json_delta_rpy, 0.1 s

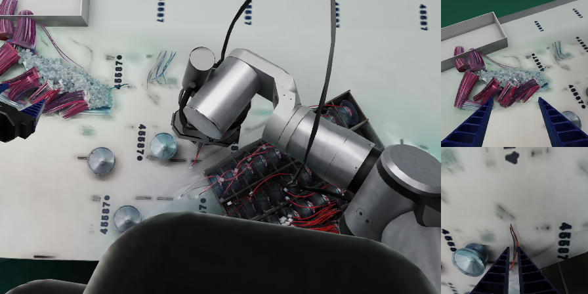R 325 67 12, 0 19 -98, 0 -98 -19, 14. L 333 372 147, 68 -18 -71, -26 -97 0, 71. Camera 142 -1 895, 20 3 -98, 15 -99 0

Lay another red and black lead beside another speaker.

{"left": {"grip": 0.69}}
